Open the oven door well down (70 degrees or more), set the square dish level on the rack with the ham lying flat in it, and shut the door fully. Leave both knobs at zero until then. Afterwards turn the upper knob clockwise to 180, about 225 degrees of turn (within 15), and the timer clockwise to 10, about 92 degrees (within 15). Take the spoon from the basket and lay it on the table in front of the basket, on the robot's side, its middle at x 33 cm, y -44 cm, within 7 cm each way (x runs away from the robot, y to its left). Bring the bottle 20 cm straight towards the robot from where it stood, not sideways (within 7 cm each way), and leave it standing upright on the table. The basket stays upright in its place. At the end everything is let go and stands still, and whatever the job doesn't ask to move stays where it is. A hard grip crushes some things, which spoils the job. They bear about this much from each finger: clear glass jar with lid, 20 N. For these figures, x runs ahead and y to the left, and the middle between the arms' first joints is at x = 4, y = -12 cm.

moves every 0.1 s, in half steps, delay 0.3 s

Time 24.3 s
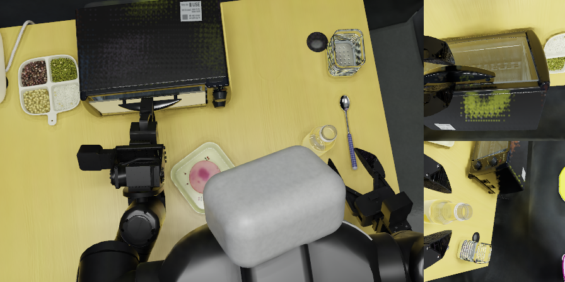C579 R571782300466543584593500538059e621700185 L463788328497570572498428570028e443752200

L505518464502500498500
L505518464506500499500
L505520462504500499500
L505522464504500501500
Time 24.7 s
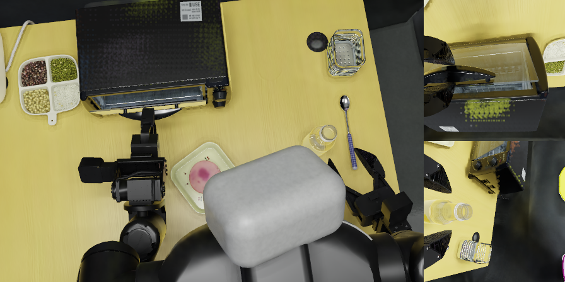C579 R571782300466543584593500538059e621700185 L464789323497567574498426567028e442749193

L504522466504500501500
L505524464504500501500
L505526464504500499500
L505526464504500499500
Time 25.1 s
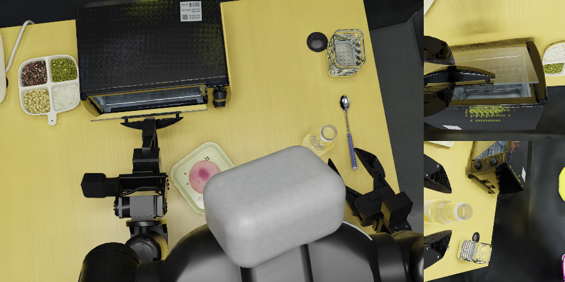C579 R571782300466543584593500538059e621700185 L465791317497562579498421562028e442743185

L504524470502500500500
L504524470502500500500
L504526470504500501500
L504530466504500501500
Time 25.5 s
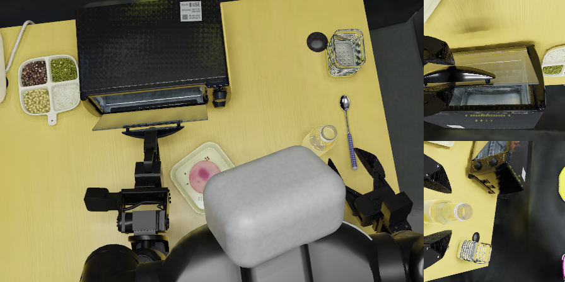C579 R571782300466543584593500538059e621700185 L465793313497558582498418558028e442739180

L504530466504500499500
L504528470502502498500
L503528472502502500500
L503528474504500501500
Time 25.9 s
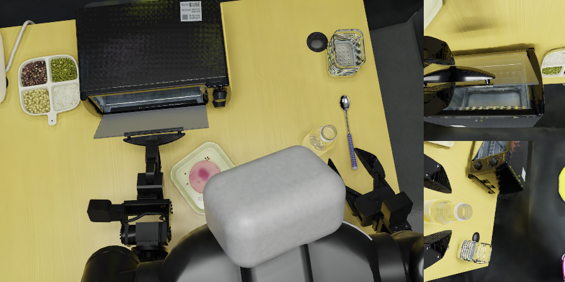C579 R571782300466543584593500538059e621700185 L466796309497553585498415553027e442736177

L503532472504500501500
L504534470504500501500
L502534470504500501500
L503536472504500499500
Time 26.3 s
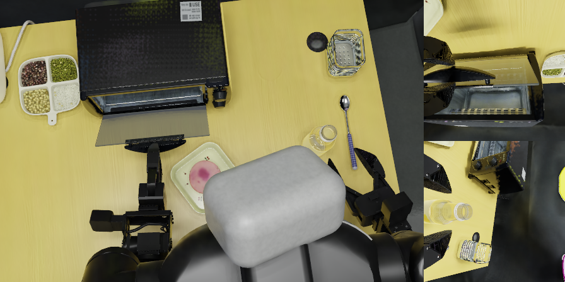C579 R571782300466543584593500538059e621700185 L466799305497548588498412548027e442733175

L502536476504500499500
L502538476504500501500
L502536476506500501500
L502532478504500499500
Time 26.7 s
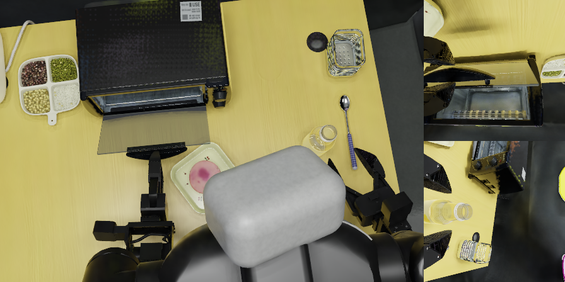C579 R571782300466543584593500538059e621700185 L466805300497542591499409542027e443732174

L501524484
L502522488500500500500
L502522490
L502526488502500500500
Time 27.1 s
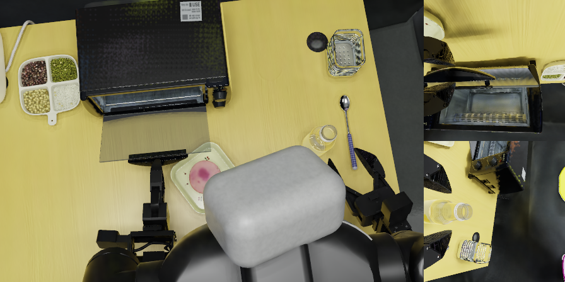C579 R571782300466543584593500538059e621700185 L467809297497539592499408539027e444733174

L502522490
L502522490
L501518492
L501516492500500500500
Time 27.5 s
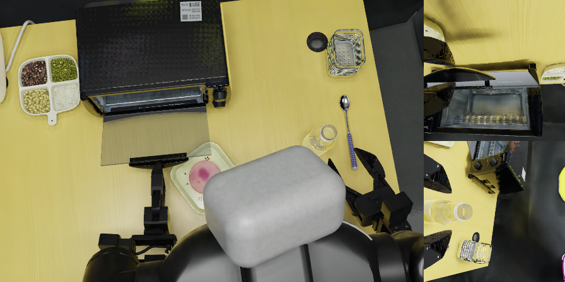C579 R571782300466543584593500538059e621700185 L467812296497537593499407537027e445734174

L501516494
L501516494500498498500
L501514494
L501514494e493506507
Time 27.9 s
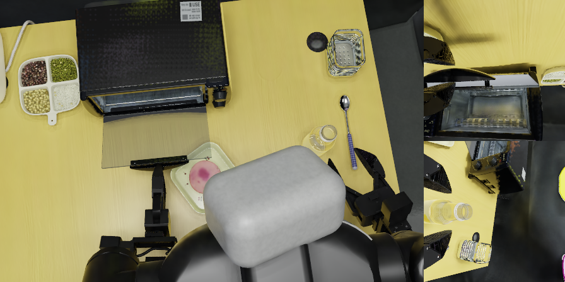C579 R571782300466543584593500538059e621700185 L467815295497536593499407536027e445735175

L501514496e490506508
L501512496500502502500
L501510496
L501512496
